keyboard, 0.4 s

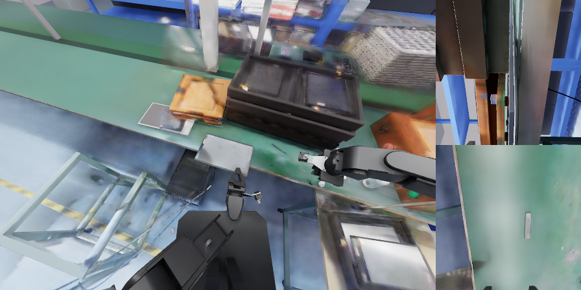R 355 490 172, 3 98 20, 36 -20 91, 18. L 83 578 199, 16 -1 99, 1 100 0, 33. Base. Camera 581, 0 87 50, 100 0 0

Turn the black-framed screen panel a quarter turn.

L> a14 f5 s23 j1 z2
